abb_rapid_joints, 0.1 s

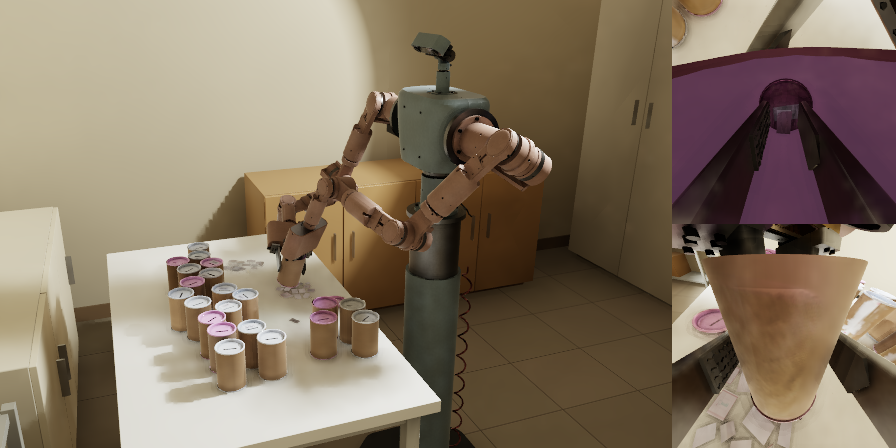R joints -78 66 69 -81 94 61 -97, 446 -97 87, 22 90 -37, 96 -15 23, 70. L joints -123 -114 161 -69 -16 78 -21, 449 -101 76, 24 -34 -91, -81 -58 0, 26. Camera 935 1683 905, -32 -88 -34, -94 34 0
T_ROB_R: MoveAbsJ [-77.9,66.4,69.5,-80.9,93.9,61.4,-97.4], vmax, fine, tool0;
T_ROB_R: g_MoveTo 70.0;
T_ROB_L: MoveAbsJ [-123.5,-114.4,161.2,-68.8,-15.5,78.3,-21.4], vmax, fine, tool0;
T_ROB_L: g_MoveTo 26.0;

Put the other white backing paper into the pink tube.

T_ROB_R: MoveAbsJ [-78.1,66.3,69.5,-80.6,94.0,61.5,-97.6], vmax, fine, tool0;
T_ROB_R: g_MoveTo 59.5;
T_ROB_L: MoveAbsJ [-124.4,-113.8,160.8,-73.2,-16.4,82.1,-22.2], vmax, fine, tool0;
T_ROB_L: g_MoveTo 24.2;
